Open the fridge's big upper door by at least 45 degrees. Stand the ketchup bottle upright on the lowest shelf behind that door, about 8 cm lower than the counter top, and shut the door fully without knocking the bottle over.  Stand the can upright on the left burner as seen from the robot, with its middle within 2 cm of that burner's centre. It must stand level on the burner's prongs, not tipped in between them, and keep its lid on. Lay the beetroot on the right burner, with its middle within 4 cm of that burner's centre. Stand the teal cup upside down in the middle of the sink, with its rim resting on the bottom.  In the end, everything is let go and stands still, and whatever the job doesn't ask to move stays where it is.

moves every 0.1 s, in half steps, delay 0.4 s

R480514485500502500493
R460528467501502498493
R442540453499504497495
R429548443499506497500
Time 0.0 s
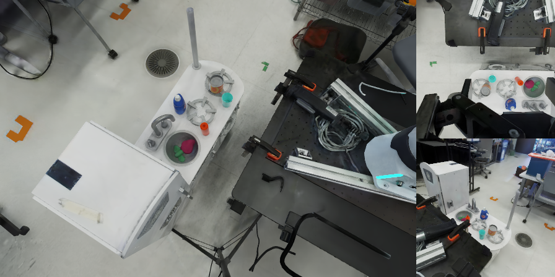C574 R554579349519598493453503412088e637509282

R426550444498508499493
R425550446500508500493
R427548447500510500495
R430548446500510500500
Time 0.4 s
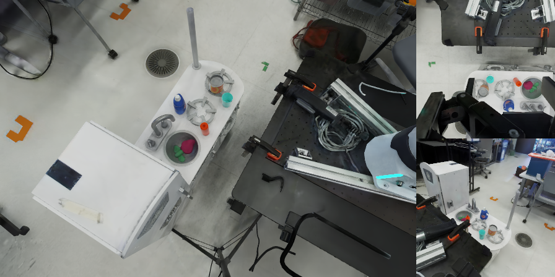C574 R550583345520598493453504412080e635508282

R428546445498510499494
R428546445498508499494
R427546447498508499494
R425544446498510499500
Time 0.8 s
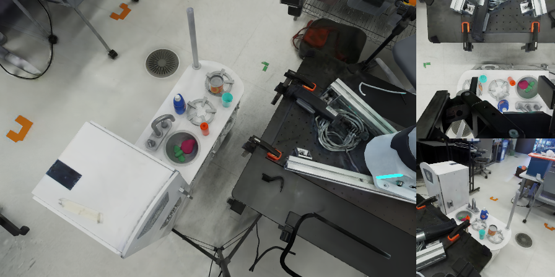C574 R540590337522597493452504412073e629508284

R423542447498510499493
R420538448498510499493
R418538447498510499494
R416538447498510499500
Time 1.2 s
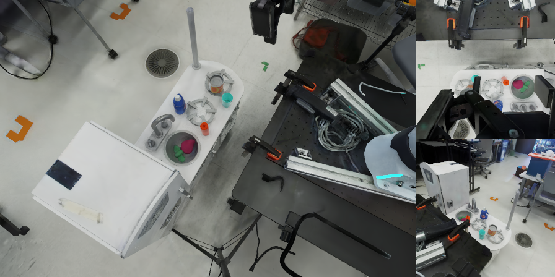C574 R531598329523597492450505413067e623508286

R416540447498510499494
R416540447498510499494
R416540447498510499495
R416540447496510498500
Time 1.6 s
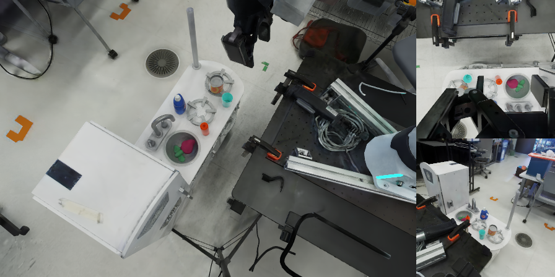C574 R521605321524597492448505415059e615509289

R414540446496508498493
R414540446496508498493
R415542444496510498493
R415542444498510499500
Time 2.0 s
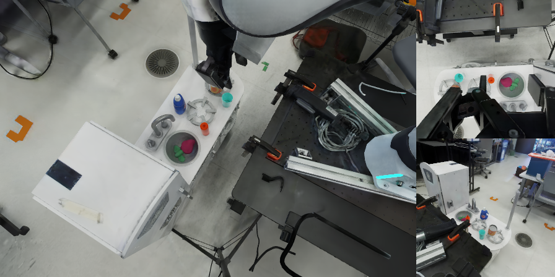C574 R512612313524597492446506416053e606511291

R415542444499510497494
R415540444499510497494
R414542446494512498500
R414542446492512499500
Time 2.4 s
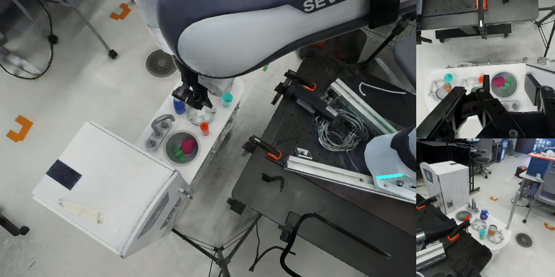C574 R502619305525596491445506417046e597514293

R417544445486516498500
R419544441479520498500
R419546439474524500500
R418546437471526501500
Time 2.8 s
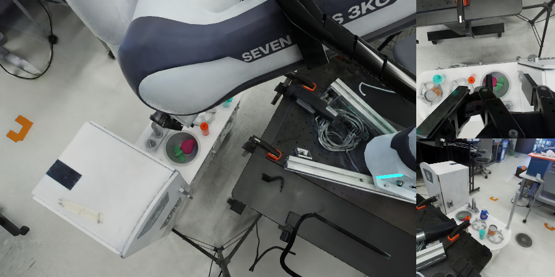C574 R492626297526596489443506418040e587519295

R420544437470526500500
R421544436468526499500
R421542436468526499500
R420542437468526499500
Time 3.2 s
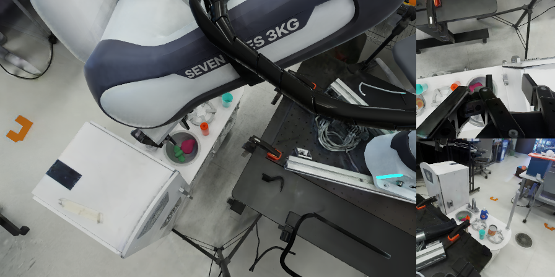C574 R483633289526594478437499423040e577526297

R419542439468526499500
R419542439466526498500
R421542440468526499500
R423542441468526499500
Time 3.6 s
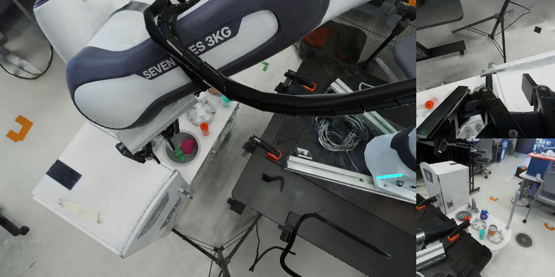C574 R474641279522589461429488431040e569534299

R435548448472524499500
R445554455477520499500
R464558467484516497500
R479560473487512499500
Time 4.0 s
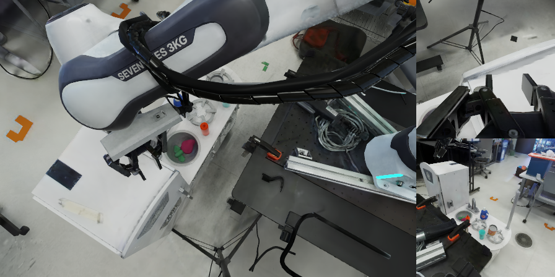C574 R465649270518582446422478441040e562543302

R499548476490508498500
R514536473493506497500
R534518467494506493500
R552506459494508489500
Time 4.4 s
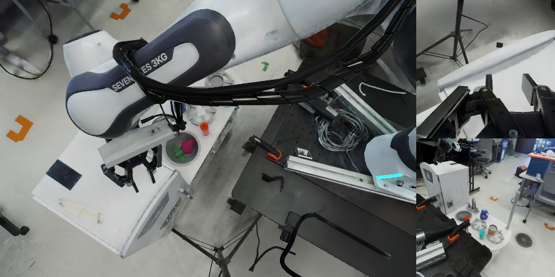C574 R460659264514577438418474449040e557551303

R570498454496508483500
R582492450497510477500
R590486447498512475500
R594484444498512473500
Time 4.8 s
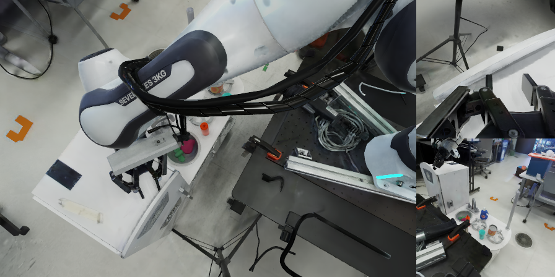C574 R463666260515575435416475452040e556554304

R594484443500512474500
R592484442501512472500
R591484439503512473500
R590482438503512473500
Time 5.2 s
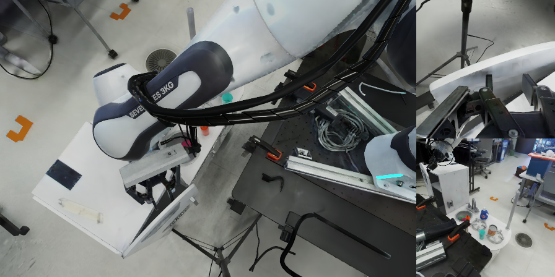C574 R473668253521571433413482455040e557552303

R583482433503512473500
R578480431500512474500
R565480430500510474500
R552480435501510477500
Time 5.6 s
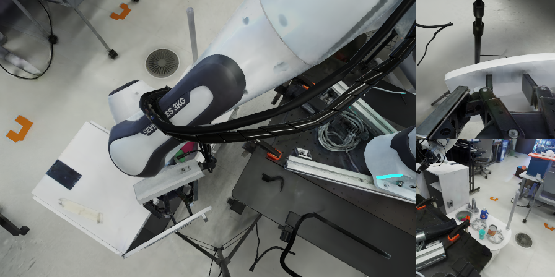C574 R485668244528567431410494458040e559548301

R540480443502510479500
R527480462502508486500
R521480467501508487500
R514480471500508489500
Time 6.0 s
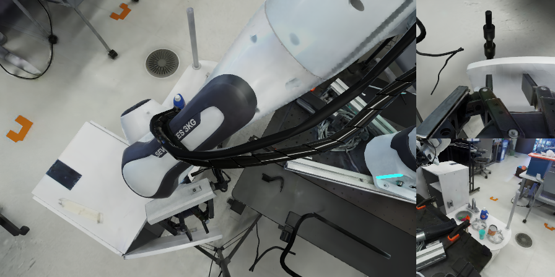C574 R495668234533563429408504461040e559546298

R512480472500506489500
R512482472500506489500
R512482472500506489500
R510484476500506489500
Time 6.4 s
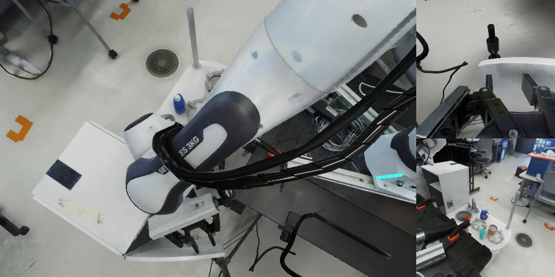C574 R498668228536560429408511462040e559545296

R510484476499504491500
R510484476499504491500
R510484476498504490500
R509486480499504491500
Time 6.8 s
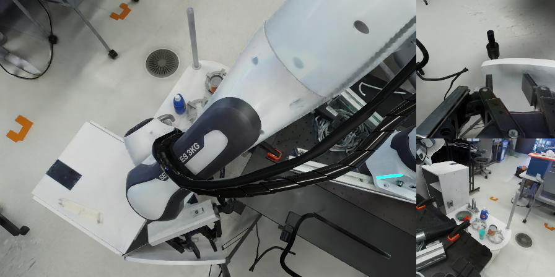C574 R499667225537560429408513464040e559545295

R506486485499504493500
R505488489499504493500
R504488491499504493500
R504488491499504493500
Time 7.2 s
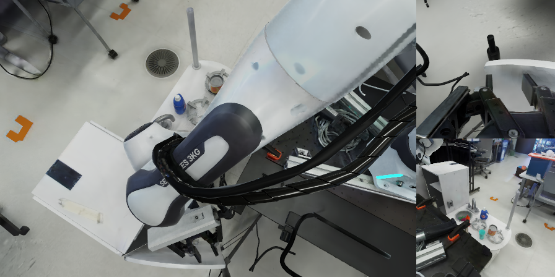C574 R500667223538559429408515464040e559545294

R504488491499504493500
R503488493
R502492494
R502494496
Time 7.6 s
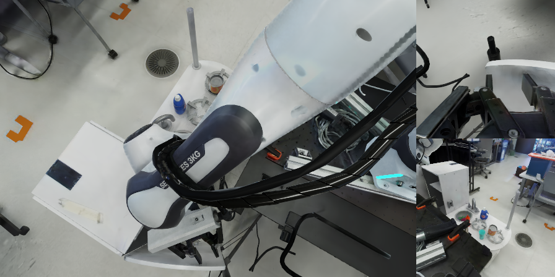C574 R500667222538559429408516464040e559545294

R501494498
R500496500
R499496502
R499496502
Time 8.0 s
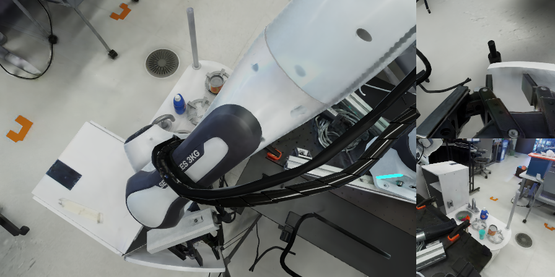C574 R501666221538557428408518466040e559545294

R499496502
hold
hold
hold
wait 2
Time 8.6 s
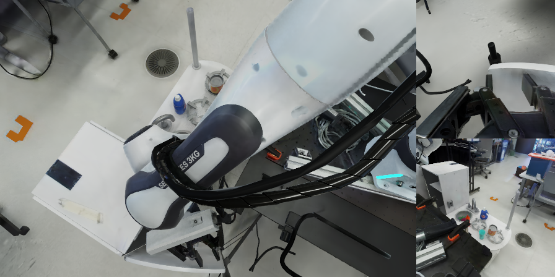C574 R501665221538557428408518466040e559545294

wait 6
R504496530504502500500
R506488557509502499500
R510484583518504499500
R515480598527504498500
R521480603536504498500
R526482602543504497500
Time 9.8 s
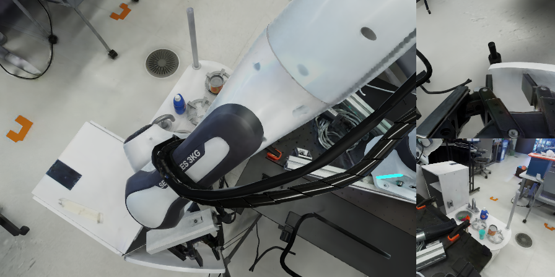C574 R501665222538558428408519466040e560544294

R526484601547504496500
R525488600549504497500
R524492597551506498500
R522494596550506500500
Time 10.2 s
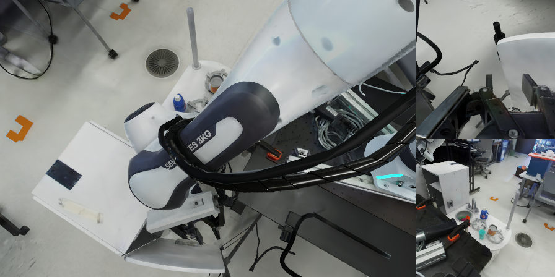C574 R501663235536565434407524472040e564539294

R519496597552506501500
R519496597550506500500
R516496598550506500500
R515496598550506500500
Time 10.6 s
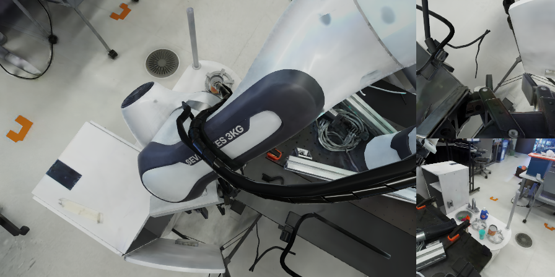C574 R504660250537577449407533482040e570531292

R513500597549506502500
R509504595549506502500
R506516592546504505500
R501524590545504506500
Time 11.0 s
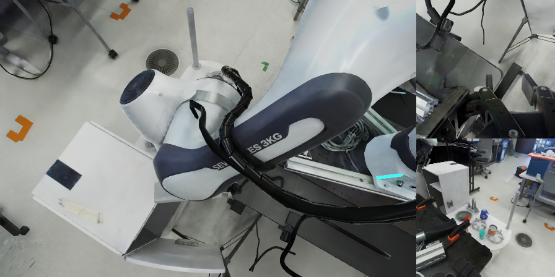C574 R507659264538587467408538495040e576526290

R497536588544504508500
R493544586542504509500
R492548586542504509500
R489552587542504509500
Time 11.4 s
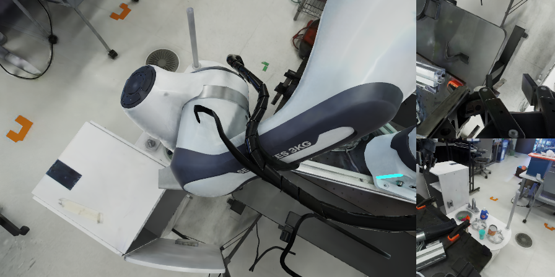C574 R509659279538592487408539508040e578524288

R485556585542504509500
R483560584541502511500
R482560583542502509500
R482560583540502508500
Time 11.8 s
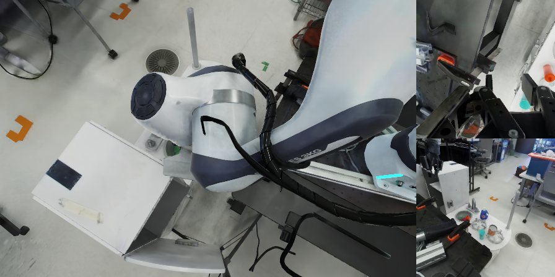C574 R510663292535594505408533521040e578524287

R480560581540502508500
R478560582540502508500
R475566574535500509500
R469572567531498509500
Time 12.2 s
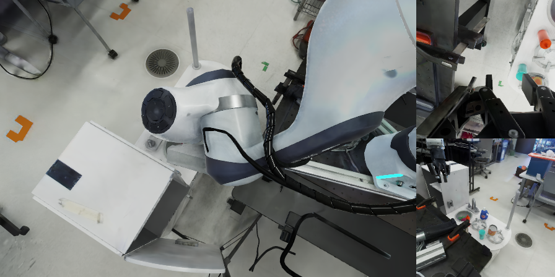C574 R510669305532592523408524531040e575527285

R460582552523496508500
R454592541517496507500
R450600531508494506500
R448608525506492507500
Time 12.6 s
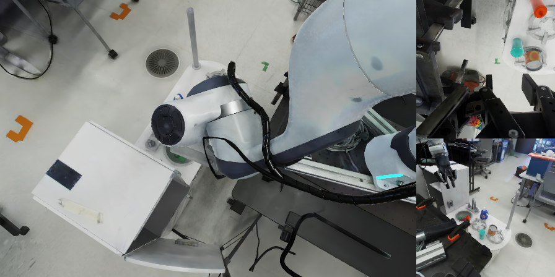C574 R510676317530587539409514539040e570531283

R447612521503492508500
R449614522501492507500
R450614520499492506500
R450616520499492506500
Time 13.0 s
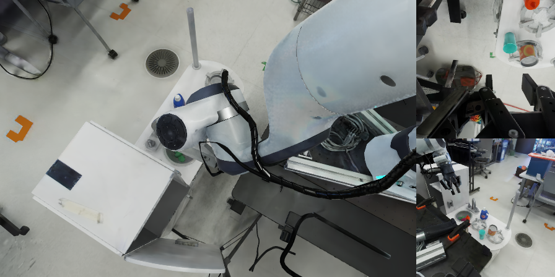C574 R508686323528585544410508542040e563539281

R450616520498494506500
R451618518498494506500
R460594511498494506500
R463590506496494505500
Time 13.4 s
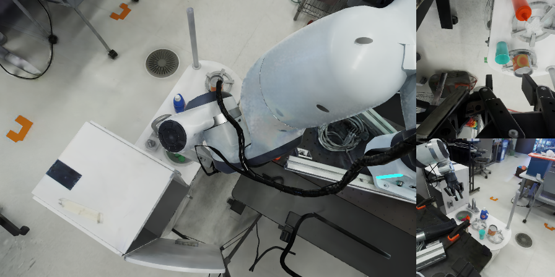C574 R504699325525586544409505542040e556549281

R464584502496494505500
R464580502496496505500
R470568498494496504500
R475564498494496504500
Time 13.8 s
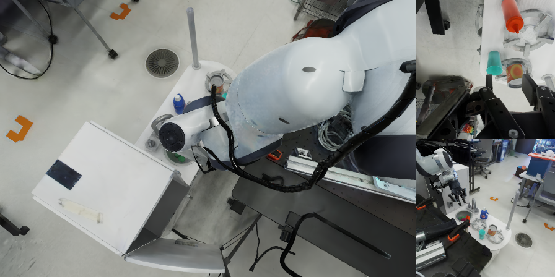C574 R500711329523586545409503542040e551560282

R477560497494496504500
R478558495494496504500
R479556493495496502500
R482554492495496502500
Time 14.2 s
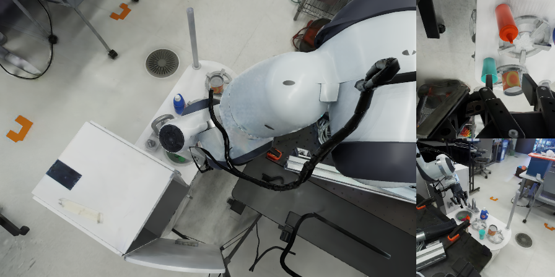C574 R497718330522587545409501542040e549566283

R482550490493496501500
R484548491493496501500
R484548491493496501500
R485548489493496501500
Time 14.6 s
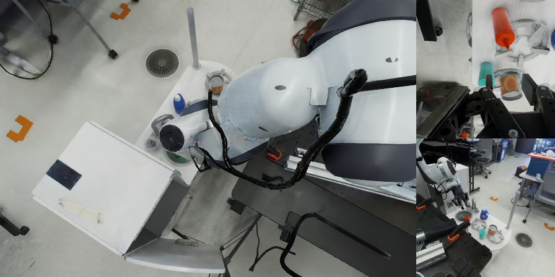C574 R496722331521587545409500542040e548570284

R486544487493496501500
R488540486493496501500
R488536486493496501500
R488534486493496501500
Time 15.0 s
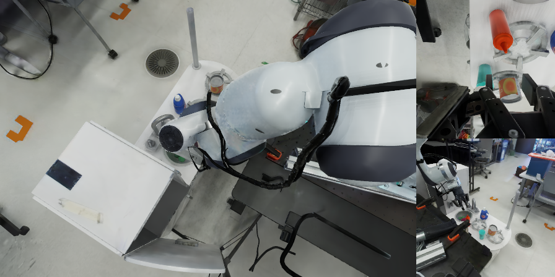C574 R495724332521587545409500542040e547572284

R490532487493496501500
R491534485493496501500
R494530489494496499500
R496522494496496500500
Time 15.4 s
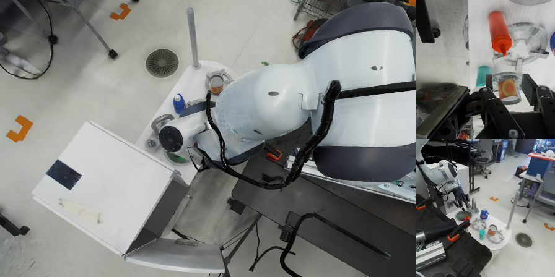C574 R495725332520587545409499542040e547574284

R496510498
R496500500
R497496501
R500494500
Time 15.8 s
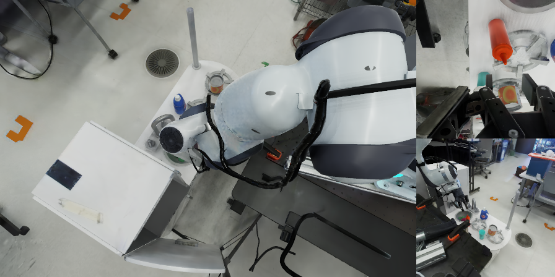C574 R494729330520588543409500542040e547575285

R503494499
R504496500
R504496500
R504496500
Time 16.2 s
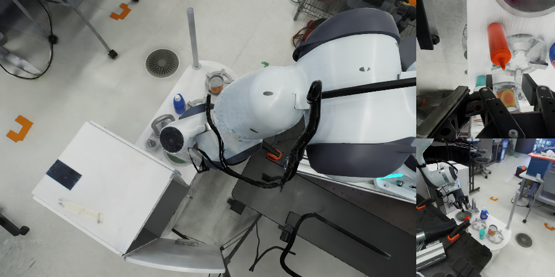C574 R493730330519589543409500541040e546577286

R504496500
R504496500
R504496500
R504496500
R504496500
R504496500
R504496500
R504496500
R503496499
R500496500
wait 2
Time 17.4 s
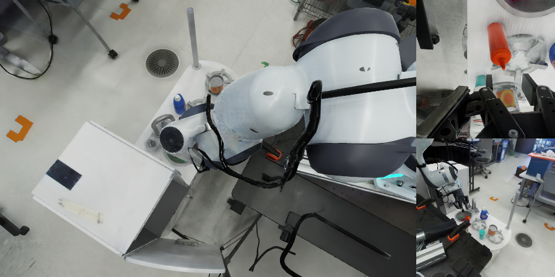C574 R493730330519588543408500540040e546577286

hold
hold
hold
R506524511
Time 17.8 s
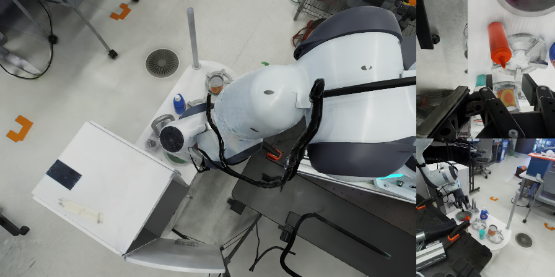C574 R493729330519589543409500540040e546576286

R509548524
R510564528
R506576531
R493572525
R482564521
R477548514
R476536511
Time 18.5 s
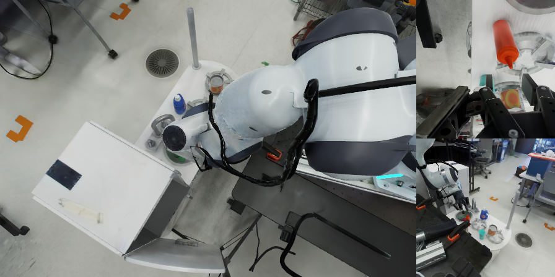C574 R497732332521588542409502541040e546578287

R476526509
R479522508
R481520509500498504460
R481520509501498503460
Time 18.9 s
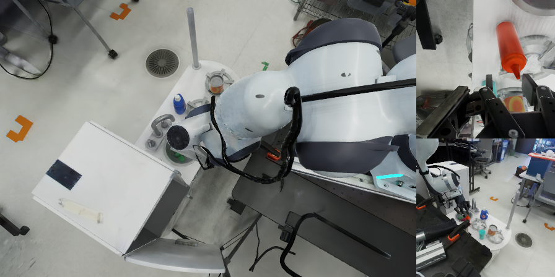C574 R498739334521588542409502541040e546584288

R485520509501498503463
R491516507501498503473
R494510504501500503482
R497502501500500500492
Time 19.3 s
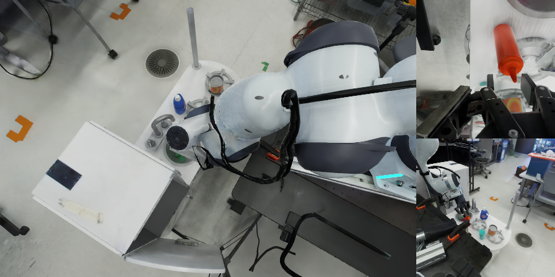C574 R497740334520588542409501541032e545585288

R501502498500500500495
R502502496500500500495
R502502496500500500495
hold
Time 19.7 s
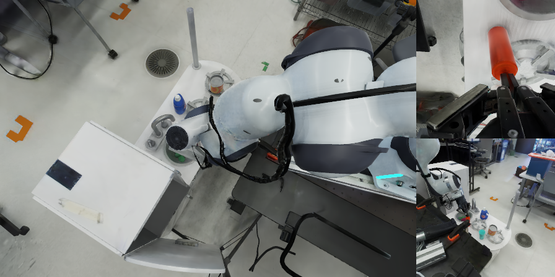C574 R495742335519588543408500540005e545588288

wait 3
R503476497
R503452497
R503442499
R507432499
R511438500
R515448500
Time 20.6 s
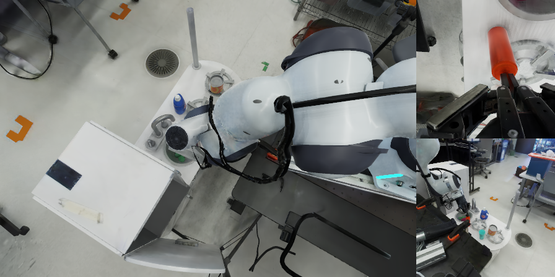C574 R495742335519588543408500540005e545588288

R518460499
R518466499
R516472498
R513478499
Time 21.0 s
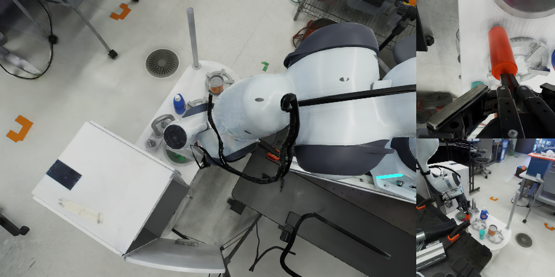C574 R493738335517589543408499540005e545585287

R511488500
R508496501
R504502502
R499504502
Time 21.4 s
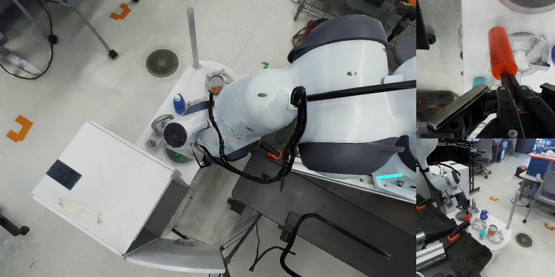C574 R494734335518589543408499540005e546581287

R497504503
R495504502
R495504502
R495504502
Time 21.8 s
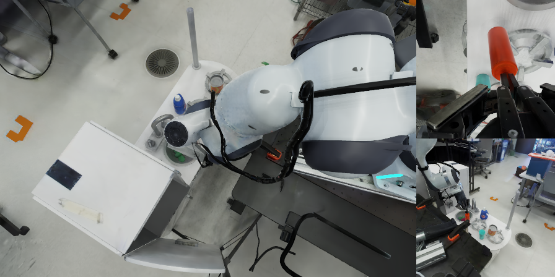C574 R496733335519589542408500540005e546579287

R495504502
R497504503
R497504503
R497504503
R497504503
R497504503
R497504503
R497504503
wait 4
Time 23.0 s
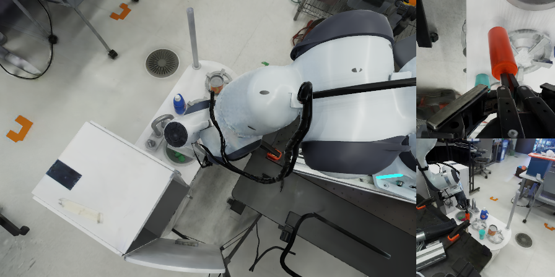C574 R495733335519588543408500540005e546579287

hold
R512464483497490497496
R522430468493480495496
R537400449491466492495
